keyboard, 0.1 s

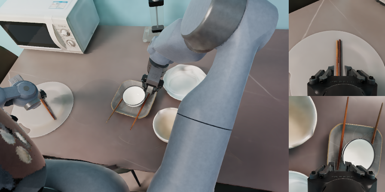R -66 763 506, -25 96 7, -93 -26 27, 25. L -618 803 532, -37 82 43, 76 0 65, 27. Camera 858, -9 84 54, 99 11 0

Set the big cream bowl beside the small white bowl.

R> d1
